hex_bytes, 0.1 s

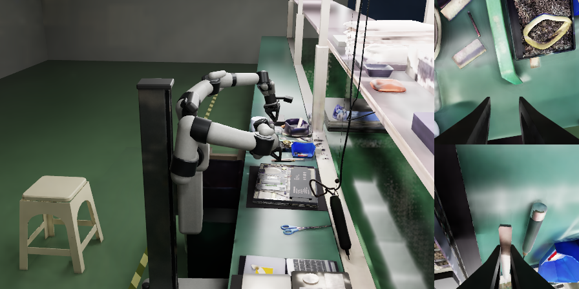R 281 796 1999, 40 89 19, 2 -22 97, 9. L 295 702 2294, 26 96 -7, -28 1 -96, 27. Base. Camera 832, 0 34 94, 100 0 0

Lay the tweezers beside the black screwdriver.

7FF7F6822803800807FEE800800800800800800B17800800800
